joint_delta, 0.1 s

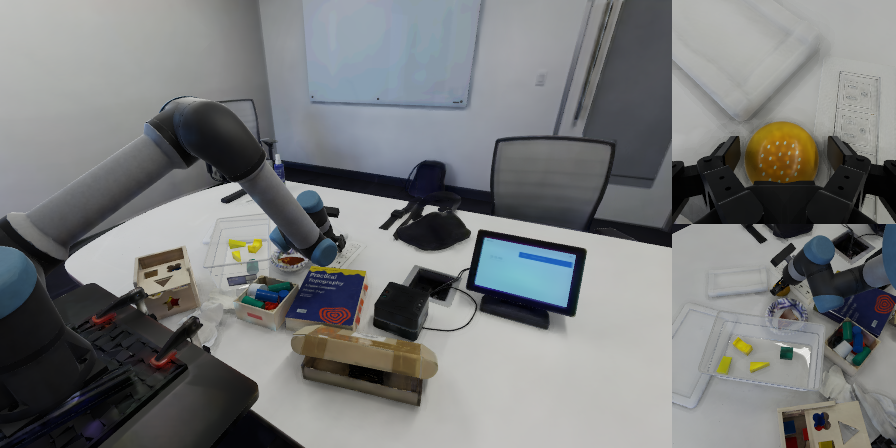R joints -199 -25 84 -176 -76 -25, 803 -65 18, 49 9 -87, 17 -98 0, 77. Camera -59 -619 656, 76 46 -47, 50 -86 -3

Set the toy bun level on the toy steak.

R502501499500499502460
